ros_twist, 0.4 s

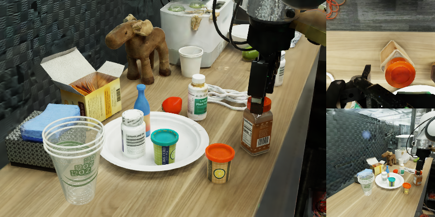R 442 -83 101, 0 1 -100, -15 99 0, 84. Camera 197 679 504, 45 -76 -47, -86 -51 0

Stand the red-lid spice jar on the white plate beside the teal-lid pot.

twist: {linear: {x: 0.001, y: 0.000, z: 0.000}, angular: {x: 0.00, y: -0.01, z: -0.01}}
gripper: {position: 0.040}
